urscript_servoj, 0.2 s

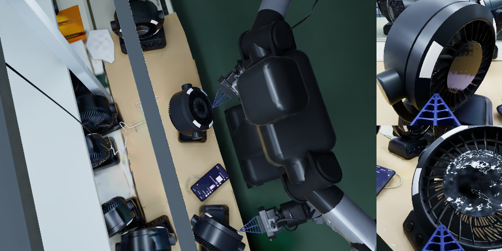R joints 49 -62 41 -136 130 31 28, 155 -137 167, 82 52 -26, 57 -77 28, 0. L joints 50 69 -39 -128 -106 68 -48, 191 339 182, 99 5 -15, 5 -100 -1, 0. Camera 346 165 1586, -5 -18 -98, -96 27 0
servoj([0.8587, -1.0905, 0.7239, -2.3672, 2.2682, 0.5432, 0.4851]) # right
rq_move(255) # right
servoj([0.8747, 1.2109, -0.6784, -2.2367, -1.8511, 1.1805, -0.8408]) # left
rq_move(255) # left

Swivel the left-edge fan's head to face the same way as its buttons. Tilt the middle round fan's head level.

servoj([0.7642, -1.0681, 0.7091, -2.2840, 2.2924, 0.4902, 0.4298]) # right
servoj([0.8575, 1.2877, -0.6348, -2.1459, -1.8599, 1.2041, -0.9626]) # left
